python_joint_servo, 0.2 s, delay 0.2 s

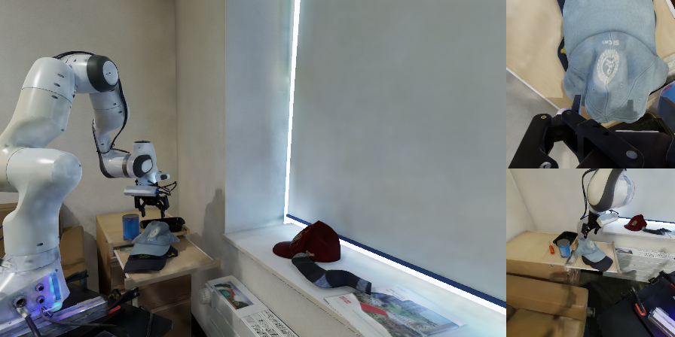R joints 18 22 -1 -130 2 164 -4, 571 163 136, 20 5 -98, -30 95 -1, 85. Camera -405 -812 516, 89 44 -11, 45 -89 2
arm.servo_j([0.311, 0.380, -0.025, -2.263, 0.028, 2.860, -0.074])
arm.gripper.move(0.085)

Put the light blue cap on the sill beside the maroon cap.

arm.servo_j([0.300, 0.521, -0.014, -2.193, 0.036, 2.931, -0.082])
